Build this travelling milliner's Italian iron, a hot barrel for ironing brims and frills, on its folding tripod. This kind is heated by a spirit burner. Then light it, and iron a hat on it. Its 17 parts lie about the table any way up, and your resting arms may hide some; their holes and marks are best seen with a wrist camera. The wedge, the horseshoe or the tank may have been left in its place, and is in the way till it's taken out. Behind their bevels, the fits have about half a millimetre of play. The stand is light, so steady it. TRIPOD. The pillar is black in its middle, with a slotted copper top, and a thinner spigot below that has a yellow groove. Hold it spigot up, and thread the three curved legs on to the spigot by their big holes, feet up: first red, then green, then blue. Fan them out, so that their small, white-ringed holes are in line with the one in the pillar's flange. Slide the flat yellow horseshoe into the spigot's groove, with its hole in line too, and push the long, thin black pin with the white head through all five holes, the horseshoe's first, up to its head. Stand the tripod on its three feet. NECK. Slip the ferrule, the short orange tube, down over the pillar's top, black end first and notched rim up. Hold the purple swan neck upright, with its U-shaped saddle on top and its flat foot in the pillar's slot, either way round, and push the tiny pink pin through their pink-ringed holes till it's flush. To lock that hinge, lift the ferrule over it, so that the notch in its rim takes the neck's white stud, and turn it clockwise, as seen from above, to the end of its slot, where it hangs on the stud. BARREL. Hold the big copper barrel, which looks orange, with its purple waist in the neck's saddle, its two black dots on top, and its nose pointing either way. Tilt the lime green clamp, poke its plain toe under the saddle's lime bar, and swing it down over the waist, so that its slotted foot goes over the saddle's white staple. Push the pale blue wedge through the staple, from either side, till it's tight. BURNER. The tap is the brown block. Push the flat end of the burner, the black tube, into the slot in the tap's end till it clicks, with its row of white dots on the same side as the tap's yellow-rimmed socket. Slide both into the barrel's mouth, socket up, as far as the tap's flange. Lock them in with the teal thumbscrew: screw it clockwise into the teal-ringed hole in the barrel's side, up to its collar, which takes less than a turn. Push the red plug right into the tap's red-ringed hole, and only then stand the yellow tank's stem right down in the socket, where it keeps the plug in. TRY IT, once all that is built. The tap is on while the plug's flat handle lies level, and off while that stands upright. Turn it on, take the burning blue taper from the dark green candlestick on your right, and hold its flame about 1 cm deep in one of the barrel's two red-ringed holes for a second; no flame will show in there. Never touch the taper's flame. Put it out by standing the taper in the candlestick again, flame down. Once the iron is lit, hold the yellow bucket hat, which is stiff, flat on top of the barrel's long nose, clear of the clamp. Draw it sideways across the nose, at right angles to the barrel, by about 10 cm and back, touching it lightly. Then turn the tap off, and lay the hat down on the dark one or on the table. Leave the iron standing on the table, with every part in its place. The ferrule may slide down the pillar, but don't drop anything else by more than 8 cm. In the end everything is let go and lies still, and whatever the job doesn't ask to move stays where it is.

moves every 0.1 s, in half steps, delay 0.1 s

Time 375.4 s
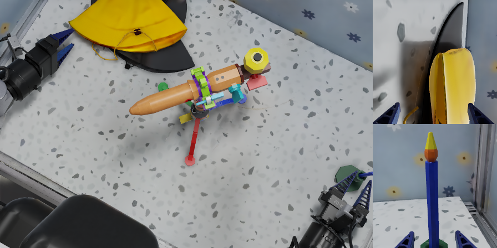C580 R614802272558499581581500442039e531763174 L425819371553539576522408532063e381765260

R502500508500500500462
R498498505500500500462
R497500504500500500476
R498500501500498500493
R498500501500498500493
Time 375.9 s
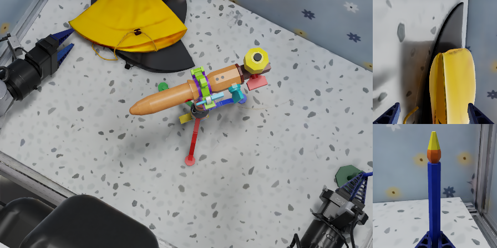C580 R615802273558500581581500442008e532763176 L425819371553539576522408532063e381765260

R499500503502500499493
R498500501
hold
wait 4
R496452500498498501493
R492406502497498502493
